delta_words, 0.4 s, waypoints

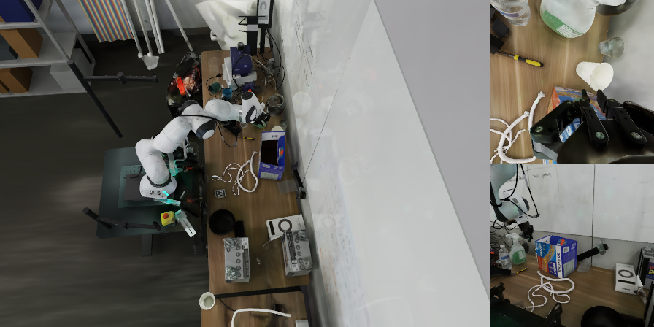R 114 1827 1225, 34 94 5, 93 -34 17, 23. Camera 2053, -1 89 45, 100 1 0

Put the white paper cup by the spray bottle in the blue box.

R right 42 down 75 away 9 cw 2 tipright 2 open 1
